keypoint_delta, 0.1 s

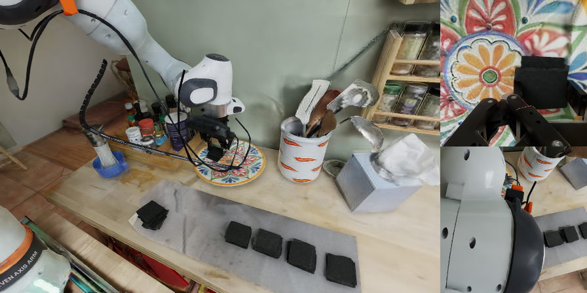R -51 488 654, -10 99 7, -87 -12 48, 54. Camera 524, -4 58 81, 100 7 0

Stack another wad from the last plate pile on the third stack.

R504463484483496498528504495
